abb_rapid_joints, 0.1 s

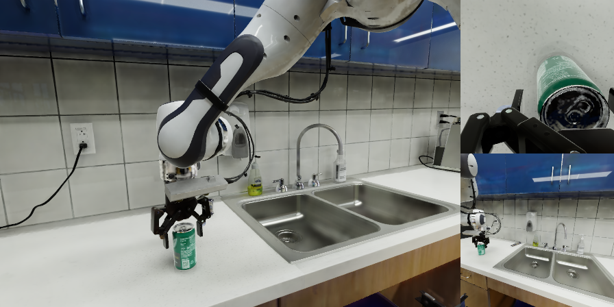R joints 17 28 17 -112 -12 138 28, 513 341 64, 0 0 -100, -21 98 0, 87. Camera -40 431 367, 92 -37 -14, -38 -92 -3
MoveAbsJ [17.4,28.1,16.9,-112.2,-12.4,138.3,27.5], vmax, fine, tool0;
g_MoveTo 86.6;

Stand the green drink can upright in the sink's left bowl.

MoveAbsJ [17.3,27.6,16.9,-113.2,-12.5,139.1,27.6], vmax, fine, tool0;
